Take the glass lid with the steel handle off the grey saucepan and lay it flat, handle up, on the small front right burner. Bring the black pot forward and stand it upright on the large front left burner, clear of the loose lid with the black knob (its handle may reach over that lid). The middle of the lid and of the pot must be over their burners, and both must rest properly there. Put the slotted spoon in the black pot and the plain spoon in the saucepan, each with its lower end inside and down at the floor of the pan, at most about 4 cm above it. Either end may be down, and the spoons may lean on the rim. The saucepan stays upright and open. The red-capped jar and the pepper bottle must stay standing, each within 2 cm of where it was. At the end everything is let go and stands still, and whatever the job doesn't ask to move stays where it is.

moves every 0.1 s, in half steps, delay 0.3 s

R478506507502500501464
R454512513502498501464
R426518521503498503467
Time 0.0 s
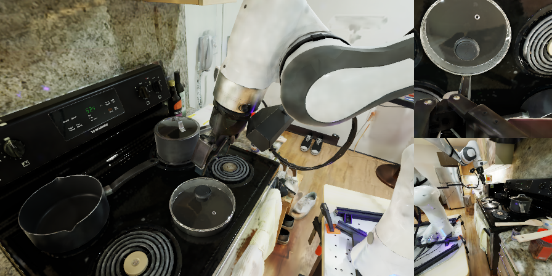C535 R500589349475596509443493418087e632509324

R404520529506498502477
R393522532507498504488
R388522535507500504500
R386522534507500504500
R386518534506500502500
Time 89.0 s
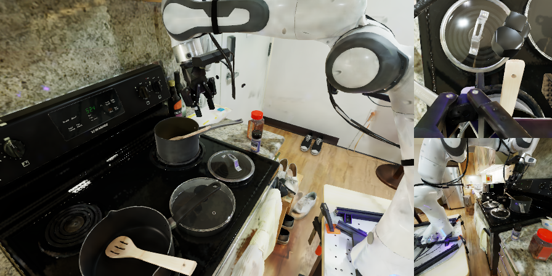C535 R498593419529593477436501423063e575531367

R493496505
R493496505
R495498503
hold
hold
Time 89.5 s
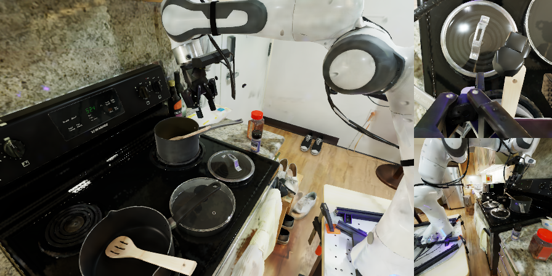C535 R498593419530593477436501423063e574532368

hold
hold
hold
hold
hold
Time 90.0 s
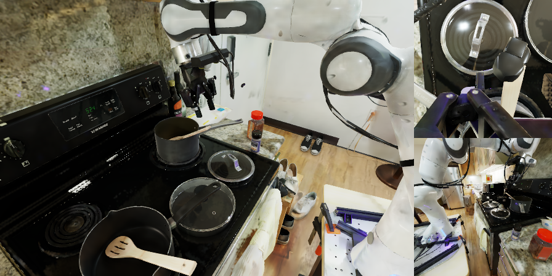C535 R498593419530593477436501423063e574533368

hold
hold
hold
hold
hold
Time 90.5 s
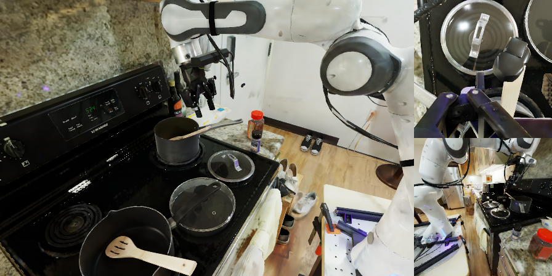C535 R498593419530593477436501423063e574533368

hold
hold
hold
hold
hold
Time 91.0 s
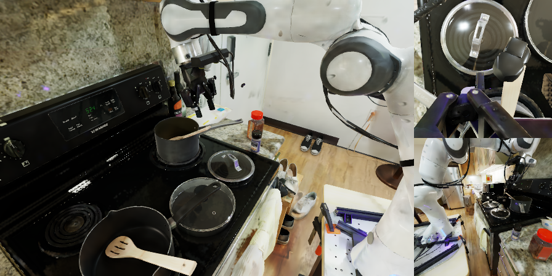C535 R498593419530593477436501423063e574533368

done
